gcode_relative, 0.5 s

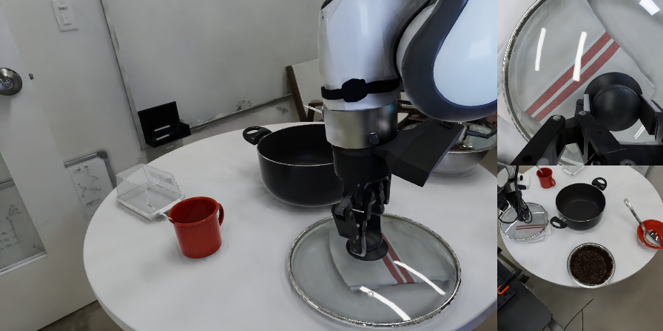R 415 130 62, -6 -5 -100, 0 100 -5, 46. Camera 233 527 398, 65 -63 -42, -73 -68 -12

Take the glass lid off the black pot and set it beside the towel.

G91 G1 X-0.6 Y-0.7 Z-2.7 A0.0 B0.0 C0.0 S5.9
